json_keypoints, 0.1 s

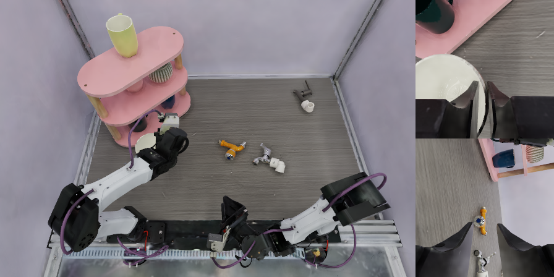R 65 -4 133, 69 70 -17, 34 -11 94, 31. L 296 210 141, 82 19 -53, 8 -97 -21, 9. Camera -198 32 991, 52 2 -86, 0 -100 -2
{"right": {"points": [-17.5, -87.9, 153.6, 56.7, -0.9, 109.1, 74.1, -6.3, 157.3]}, "left": {"points": [196.7, 187.5, 205.3, 296.9, 195.6, 138.2, 294.5, 224.0, 144.3]}}

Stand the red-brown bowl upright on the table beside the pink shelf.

{"right": {"points": [-17.5, -88.0, 153.5, 56.7, -0.8, 109.0, 74.3, -6.5, 157.6]}, "left": {"points": [203.0, 179.3, 178.6, 307.3, 193.0, 120.0, 305.0, 212.5, 123.9]}}
